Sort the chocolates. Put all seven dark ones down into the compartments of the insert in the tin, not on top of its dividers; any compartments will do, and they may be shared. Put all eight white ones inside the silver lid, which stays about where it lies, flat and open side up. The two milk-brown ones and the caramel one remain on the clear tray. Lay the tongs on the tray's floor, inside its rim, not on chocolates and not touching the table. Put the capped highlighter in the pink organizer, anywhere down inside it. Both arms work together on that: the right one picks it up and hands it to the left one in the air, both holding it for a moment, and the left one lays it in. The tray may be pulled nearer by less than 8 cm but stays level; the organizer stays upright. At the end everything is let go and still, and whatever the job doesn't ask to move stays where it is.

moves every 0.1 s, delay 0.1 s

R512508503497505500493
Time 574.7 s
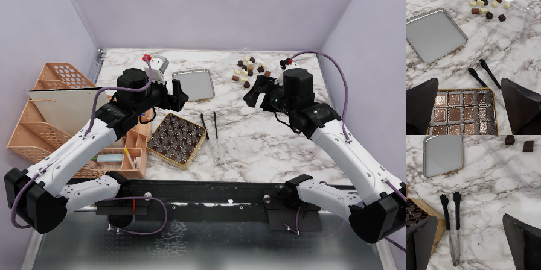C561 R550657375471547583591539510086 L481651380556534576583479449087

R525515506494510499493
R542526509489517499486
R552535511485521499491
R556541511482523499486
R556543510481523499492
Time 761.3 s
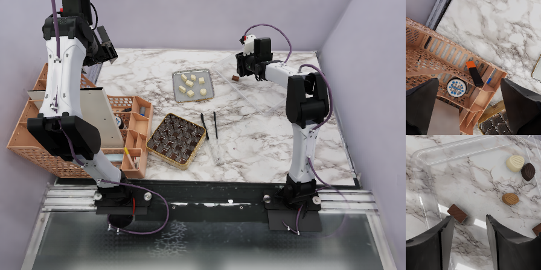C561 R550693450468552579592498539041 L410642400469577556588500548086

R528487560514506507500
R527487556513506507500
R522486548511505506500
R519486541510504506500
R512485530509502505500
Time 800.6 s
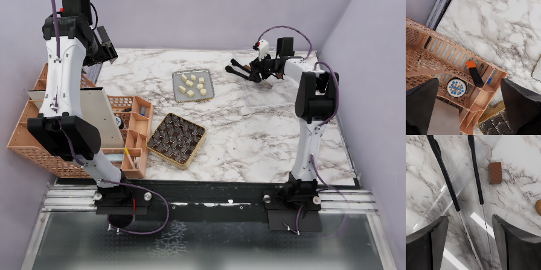C561 R561696444443558559571498570059 L410642400469577556588500548086

R505447465508499501513
R505455462506498501507
R504455463506498501512
R504454462507498502508
R503456463507497501510
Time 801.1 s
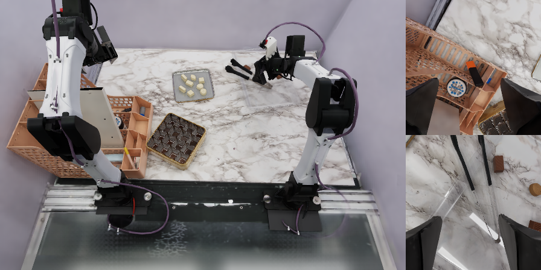C561 R564684432445556561573497569077 L410642400469577556588500548086

R501460466506496501505
R499465474506496501505
R498472479506496502500
R496479485505496502500
R496482490505495502500
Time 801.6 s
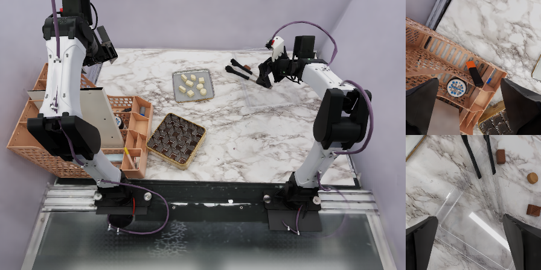C561 R566676422446556563574496568086 L410642400469577556588500548086

R495481494505495502500
R494480495506495502500
R494480495506495502500
R494479496506495501500
R494481496506496501500
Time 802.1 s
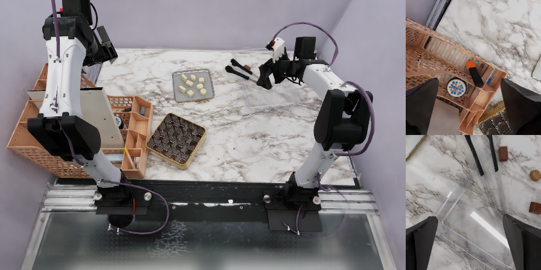C561 R566675421445556562573496568086 L410642400469577556588500548086

R496486497505497501500
R498493499503498501500
hold
R500504502
R501504503
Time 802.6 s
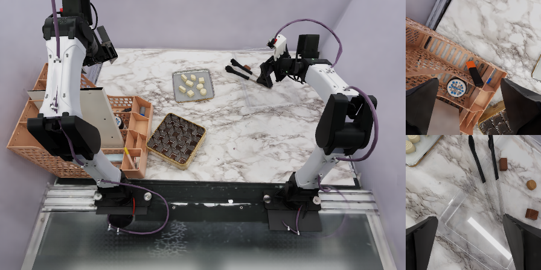C561 R564670419441552563570494571086 L410642400469577556588500548086

R501504503
R501502503
R501502503
R501503502
R501504502
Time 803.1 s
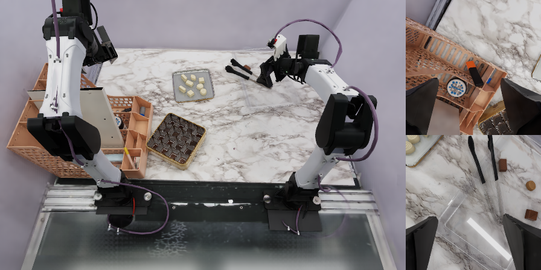C561 R564670420441551563570493571086 L410642400469577556588500548086

R501504501
R501504501
R501503500
hold
hold
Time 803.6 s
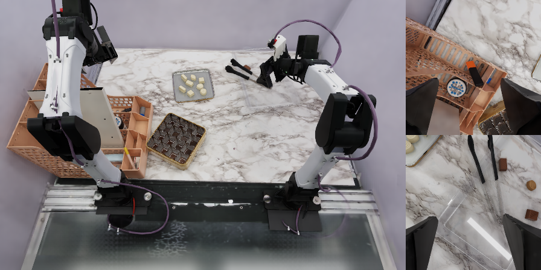C561 R564671420441551563570493571086 L410642400469577556588500548086

hold
R496507511498499499500
R492513522498497498500
R488518532497495497492
R487516536498494497492
R483511533499493497490
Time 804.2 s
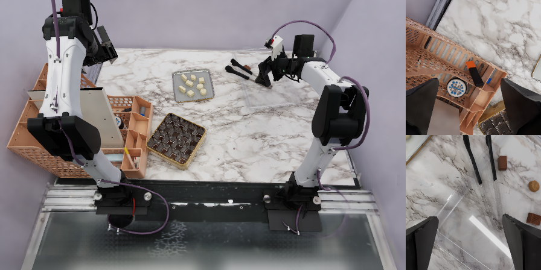C561 R564678427441554560570496572082 L410642400469577556588500548086

R480508531500492497500
R480508529499492497493
R481510528499491497500
R481511526498491497494
R481512523497491497500
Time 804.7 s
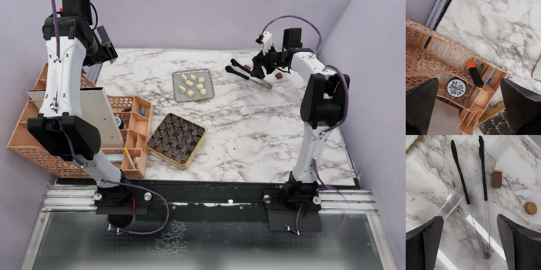C561 R560685441439557556565495576071 L410642400469577556588500548086

R481510520497492497494
R481509517497492498500
R483506511497493498500
R485504507497493499500
R488500500497494499500
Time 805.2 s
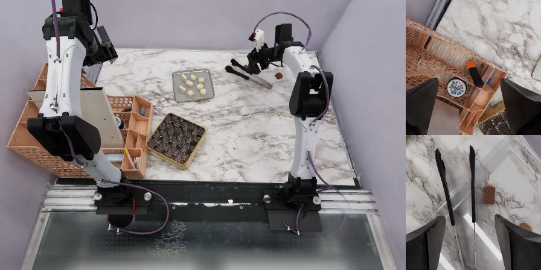C561 R557691452438560551560494580064 L410642400469577556588500548086

R489496496498495500500
R489494493498496500500
R489492494499496501500
R489491495500496501500
R489491496500496501500
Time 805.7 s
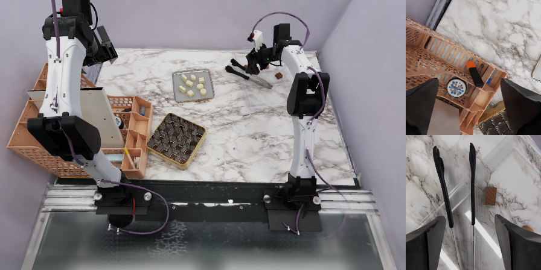C561 R557693452438562548559496581064 L410642400469577556588500548086

R490492497501496501500
R492494497
R497499498
hold
R502500500
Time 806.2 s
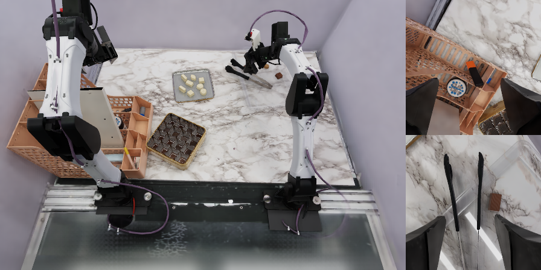C561 R553691451436561546556496583064 L410642400469577556588500548086

R502499501
R502499501
R502500501
R502500501
R502499501
R502499501
hold
R500510501498500499500
R499520501496499499500
R499527501495499499500
R501532499494499499500
R501531497494499499500
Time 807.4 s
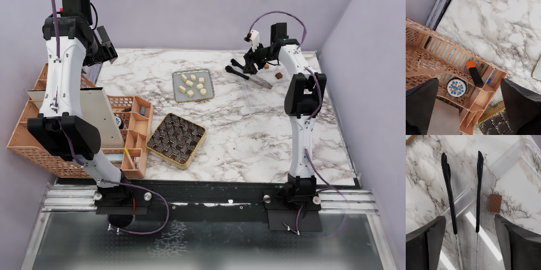C561 R553694452435562545555497583064 L410642400469577556588500548086

R501524498495499499500
R500518499497499499500
R500516499497499500500
R500511499
R500508499
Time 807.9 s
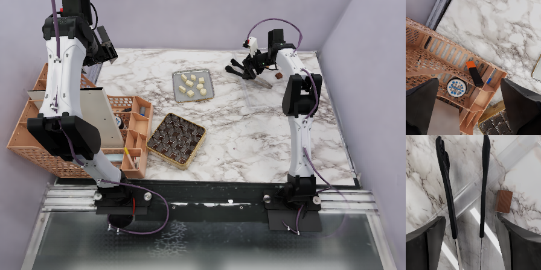C561 R553702452436564541555501584064 L410642400469577556588500548086

R499506499
R499504499
R499503499
R500503499
R500504498
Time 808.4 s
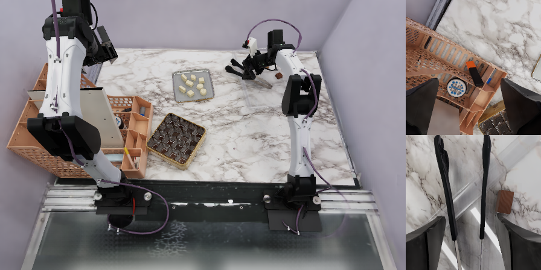C561 R553703452435564541554501584064 L410642400469577556588500548086

R500504498
R499503498
R500502499
hold
hold
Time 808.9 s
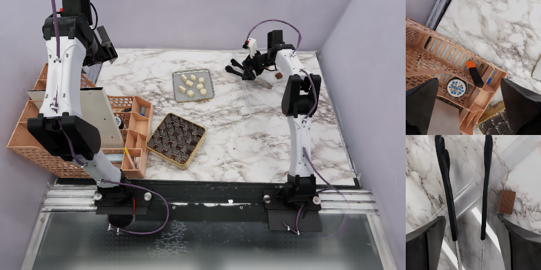C561 R553703451435565540554502584064 L410642400469577556588500548086

hold
hold
hold
hold
R500499500500500500460
R500499500501500500460
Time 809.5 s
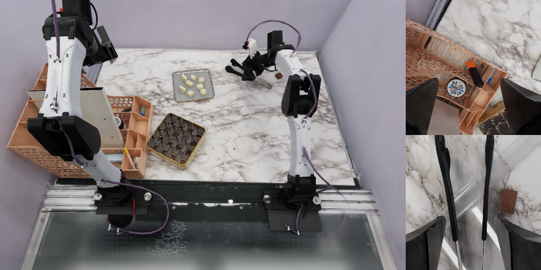C561 R553704451435565540554503584059 L410642400469577556588500548086

R500499500500500500462
R500499501501500499488
R500499501501500499492
hold
R501499501
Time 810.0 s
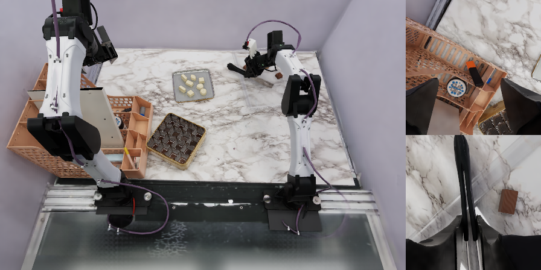C561 R553704451435565539554503584016 L410642400469577556588500548086

hold
R502487501502501500500
R503475501504501500500
R503470501505501500500
R502465500506501500500
R501466500506501500500
R501468500506501500500
R501472502505501500500
R501478502504501500500
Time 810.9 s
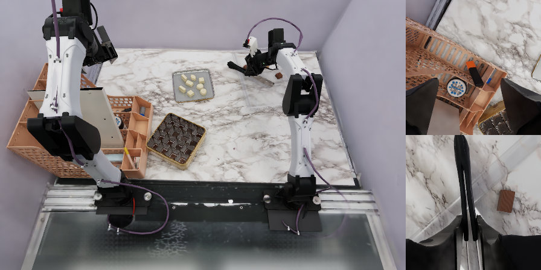C561 R553700451435564540554501584016 L410642400469577556588500548086

R500480502504501500500
R501480502504501500500
R501480502504501500500
R501482502503501500500
R500490501
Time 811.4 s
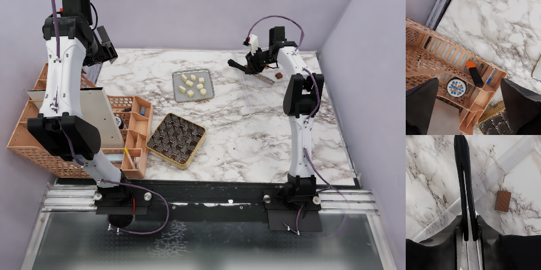C561 R553698451435564542554500584016 L410642400469577556588500548086

hold
R500506500
R500507500
R500507500
R500507500
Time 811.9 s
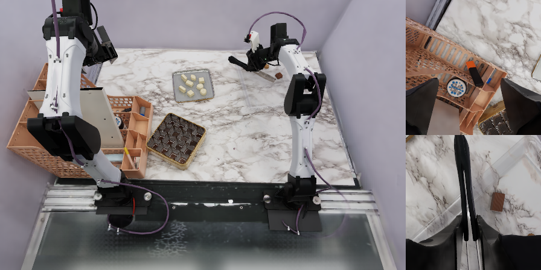C561 R553693451435562544554497584016 L410642400469577556588500548086

R500506500
R500506500
R500506500
R500506500
R500505500
R503505502499504500500
R506505505499509501500
R509505507499514501500
R511502507499517501500
R513491510502518501500
R513478514505519501500
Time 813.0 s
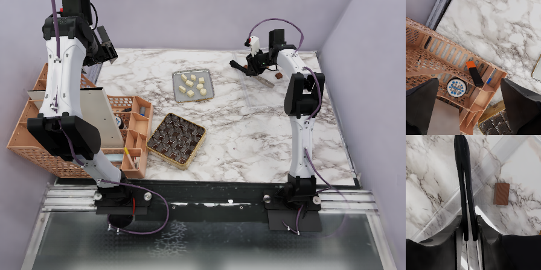C561 R555702451440566546564503577016 L410642400469577556588500548086

R513469516507519501500
R514467517507520500500
R514470516506520500500
R514474514506520501500
R515476513505520501500
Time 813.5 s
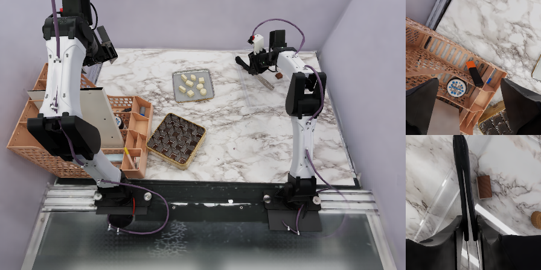C561 R560701454452566558579503562016 L410642400469577556588500548086

R515476512505520501500
R515473514506520500500
R514472514506520500500
R515473513506520500500
R514472513506520500500
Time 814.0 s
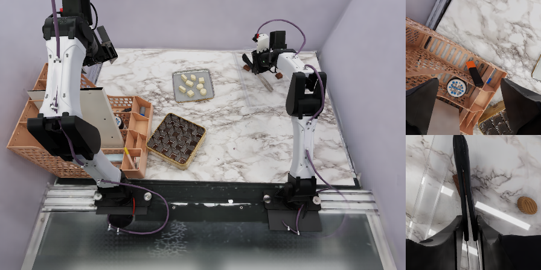C561 R565702456466567566590504542016 L410642400469577556588500548086

R512472513506520500500
R511472512506520500500
R510475513506519500500
R509477514506518500500
R506483514505514500500
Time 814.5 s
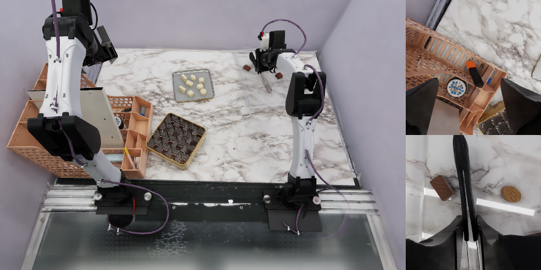C561 R570702457482568571598504522016 L410642400469577556588500548086

R504490513504509500500
R501500511503505499500
R499512507500503499500
R499518505499502498500
R498515506
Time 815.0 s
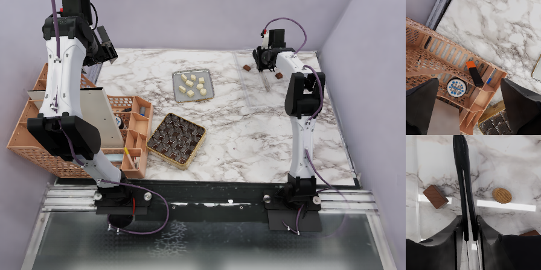C561 R572703459488568572599504513016 L410642400469577556588500548086

R498504506
R498497507503501498500
R498498507502501498500
R498497507502501498500
R498498506
R498498504
